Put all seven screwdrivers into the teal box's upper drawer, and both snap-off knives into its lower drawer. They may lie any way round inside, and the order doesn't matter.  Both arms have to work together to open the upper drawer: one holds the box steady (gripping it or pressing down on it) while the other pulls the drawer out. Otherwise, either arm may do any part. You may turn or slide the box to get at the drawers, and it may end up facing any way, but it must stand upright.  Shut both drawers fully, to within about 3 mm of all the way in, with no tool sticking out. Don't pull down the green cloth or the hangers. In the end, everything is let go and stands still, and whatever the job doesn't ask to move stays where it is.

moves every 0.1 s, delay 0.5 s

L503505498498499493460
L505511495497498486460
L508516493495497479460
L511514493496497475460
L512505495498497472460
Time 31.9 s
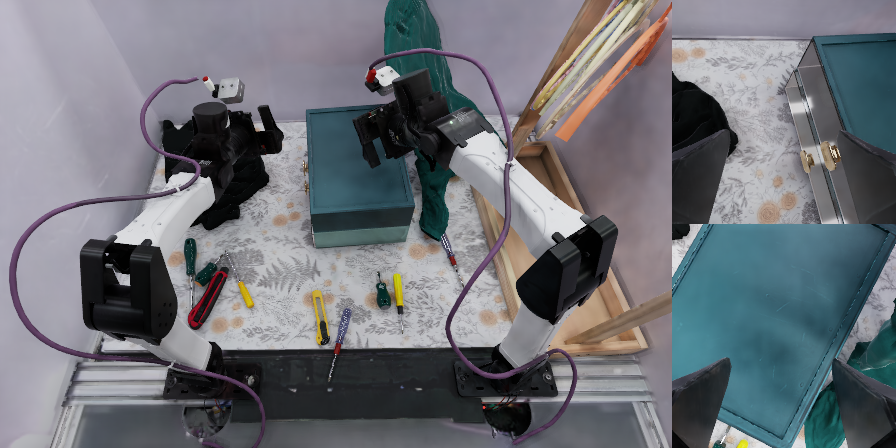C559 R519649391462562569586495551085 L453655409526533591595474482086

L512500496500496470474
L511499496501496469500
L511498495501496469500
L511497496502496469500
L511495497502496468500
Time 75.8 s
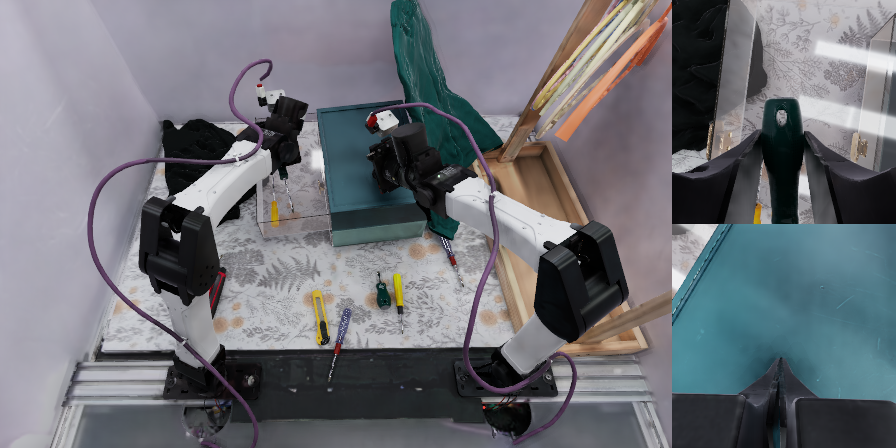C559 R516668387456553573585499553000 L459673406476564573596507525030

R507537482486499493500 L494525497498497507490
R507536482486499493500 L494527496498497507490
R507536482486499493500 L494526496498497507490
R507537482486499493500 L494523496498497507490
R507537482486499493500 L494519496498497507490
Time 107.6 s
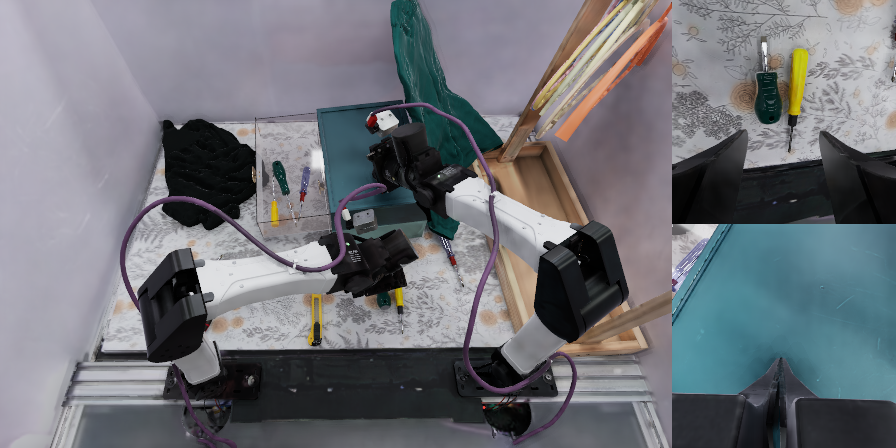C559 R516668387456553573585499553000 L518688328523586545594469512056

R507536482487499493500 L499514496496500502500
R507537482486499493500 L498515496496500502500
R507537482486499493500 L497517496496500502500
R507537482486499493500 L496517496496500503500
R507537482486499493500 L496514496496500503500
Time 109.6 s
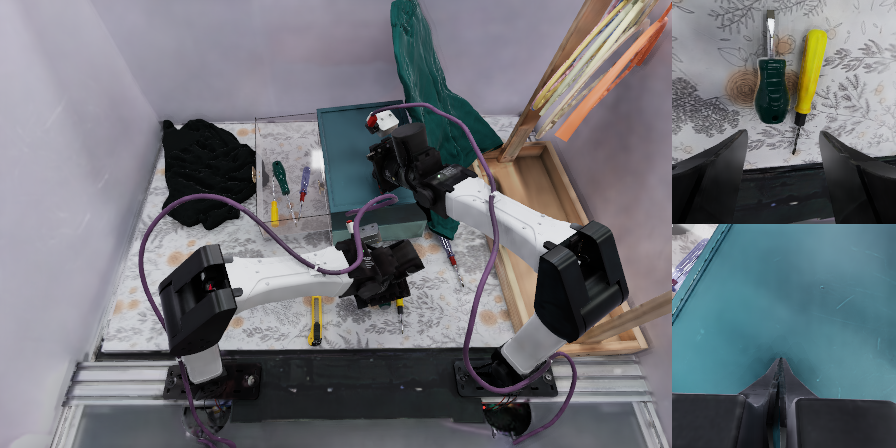C559 R516668387456553573585499553000 L520697325520590538595473516056

R507537482486499493500 L502498501
R507537482486499493500 L502498502
R507537482486499493500 L502498502
R507536482486499493500 L501498502
R507537482486499493500 L502498501
R507537482486499493500 L502498501
R507537482486499493500 L502498501
R507537482486499493500 L501498502
R507537482486499493500 L501498502
R507537482486499493500 L502507501501502499500
R507537482486499493500 L504515501501503499500
R507537482486499493500 L504523501501504499500
R507537482486499493500 L501530500500504500500
R507537482486499493500 L498532499500504501500
R507537482486499493500 L500528499500503500500
R507537482486499493500 L501522500
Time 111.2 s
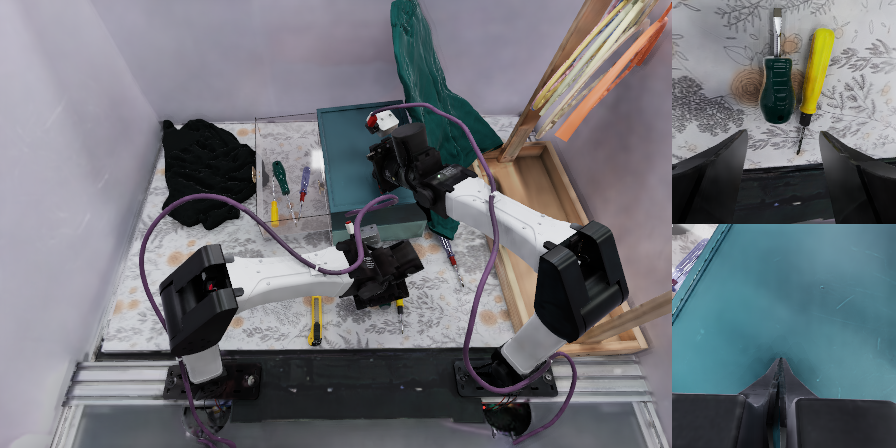C559 R516668387456553573585499553000 L519698325519591538595473516056

R507537482486499493500 L501519500
R507537482486499493500 L499517499
R507536482486499493500 L498515499
R507537482486499493500 L497513498499502501460
R507536482486499493500 L496511498499502501460
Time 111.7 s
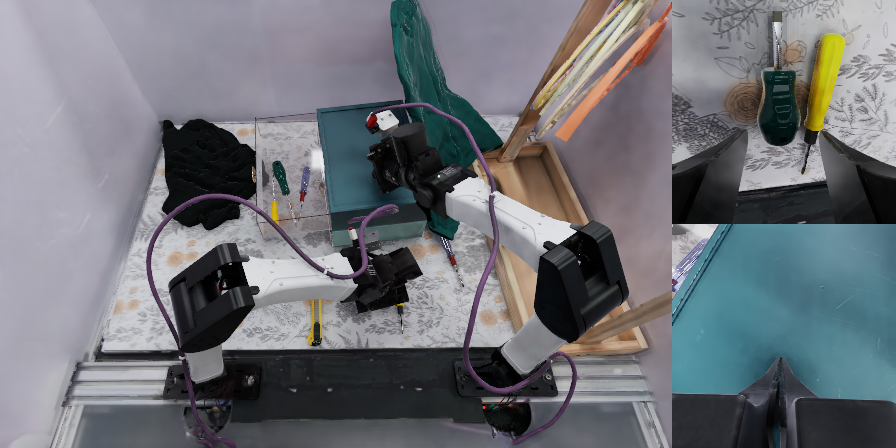C559 R516668387456553573585499553000 L520705325520590538595473515056

R507536482486499493500 L495510497499502501460
R507537482486499493500 L495509497499502501466
R507536482487499493500 L495509497499502501466
R507537482486499493500 L495509497499502501466
R507537482486499493500 L493492497
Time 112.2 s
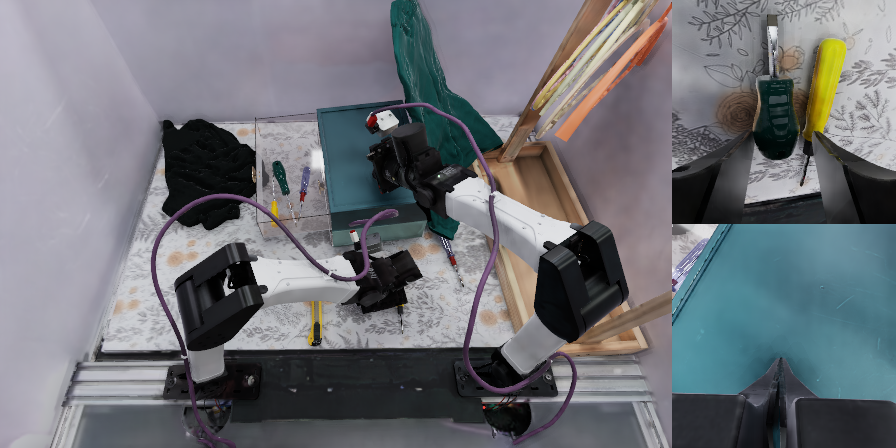C559 R516668387456553573585499553000 L521708326521590539595472514040

R507537482486499493500 L491476497
R507536482486499493500 L484461502500501501490
R507537482486499493500 L477446506501501499490
R507537482486499493500 L485448509502500496490
R507536482486499493500 L494457508503500495490
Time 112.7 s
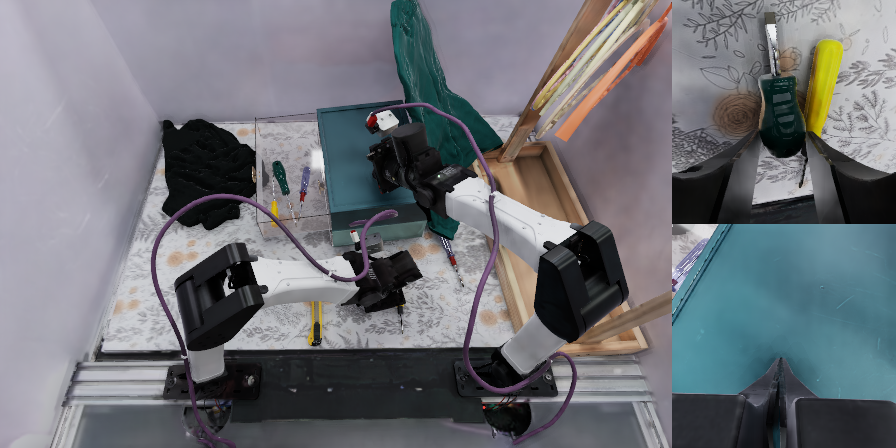C559 R516668387456553573585499553000 L522708326522589539595470514035

R507536482486499493500 L500473503502501496490
R507536482486499493500 L503484500
R507536482486499493500 L504485501
R507536482487499493500 L504485501
R507536482486499493500 L505485501
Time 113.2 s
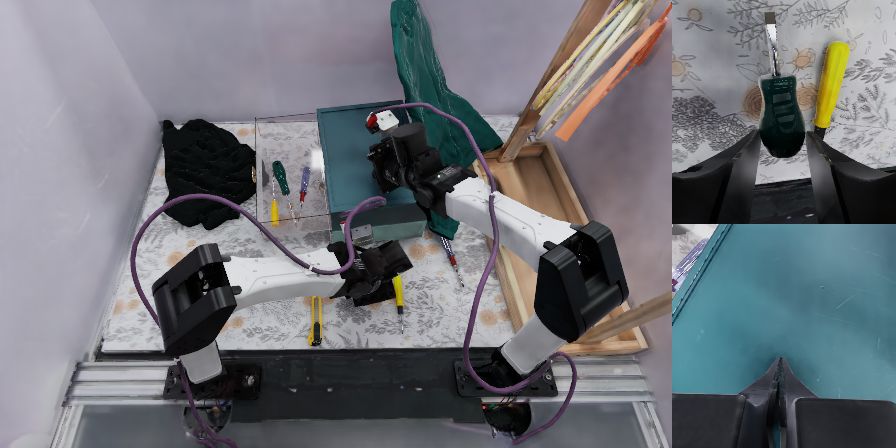C559 R516668387456553573585499553000 L516700327521590539595472513035

R507537482486499493500 L505485501501500497490
R507536482486499493500 L504488501
R507537482486499493500 L502493501
R507537482486499493500
R507537482486499493500 L500502500
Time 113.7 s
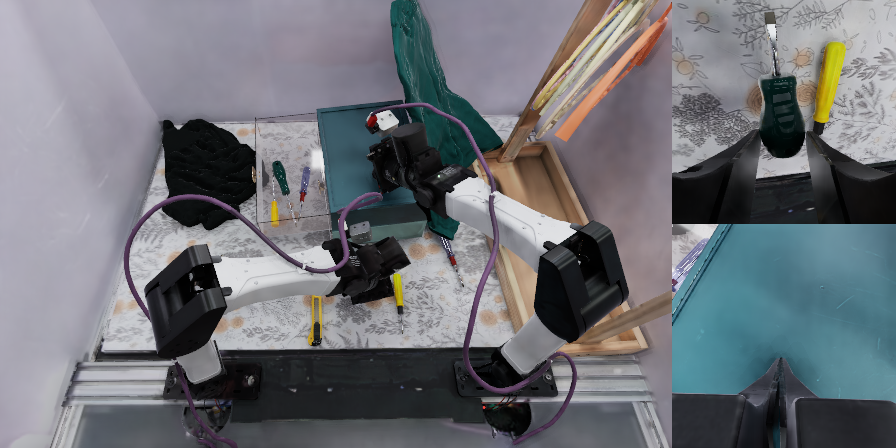C559 R516668387456553573585499553000 L515698327521590539595472512035

R507537482486499493500 L500502500
R507536482486499493500 L500502500
R507537482486499493500
R507537482486499493500
R507536482487499493500
